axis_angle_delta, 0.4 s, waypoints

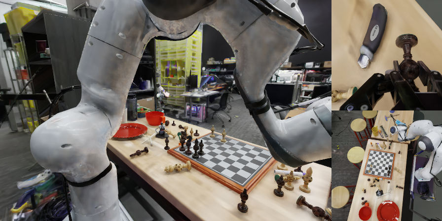R 338 -564 68, -34 -62 -70, -88 47 0, 31. Camera -97 -389 391, 64 73 -24, 75 -66 0

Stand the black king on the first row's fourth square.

position: 1.0 6.2 3.1; rotation: 0.99 -0.11 0.13 12.4; gripper: 0.0
